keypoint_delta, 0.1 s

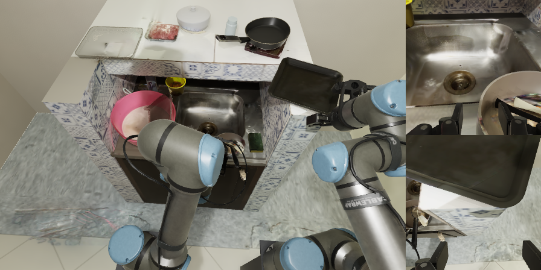R 410 601 456, 6 88 46, 100 -2 -9, 88. L 67 951 610, 14 56 82, 99 -3 -15, 46. Camera 1018, 1 82 57, 100 -1 0

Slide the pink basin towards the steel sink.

L489465474509503496501503501
